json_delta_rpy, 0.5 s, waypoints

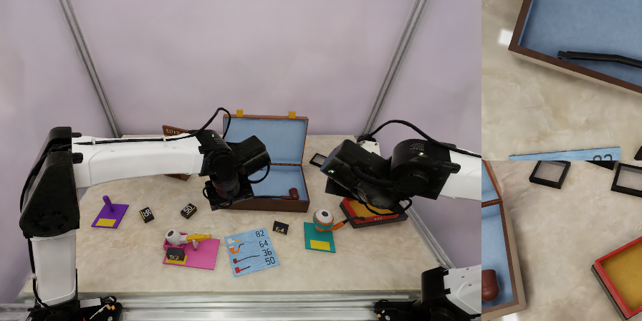R 233 -247 227, 76 -18 -62, -26 -96 -3, 76. L 253 45 142, 42 -7 -91, 25 -95 19, 58. Camera -172 28 638, 76 -1 -65, -1 -100 1

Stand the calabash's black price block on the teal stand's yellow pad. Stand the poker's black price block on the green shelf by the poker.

{"right": {"position": {"x": -36.7, "y": 126.5, "z": -59.2}, "rotation": {"roll": -0.4, "pitch": -0.7, "yaw": -1.6}, "grip": 0.84}, "left": {"position": {"x": 35.9, "y": 84.4, "z": 10.2}, "rotation": {"roll": -7.7, "pitch": 24.7, "yaw": 15.2}, "grip": 0.65}}
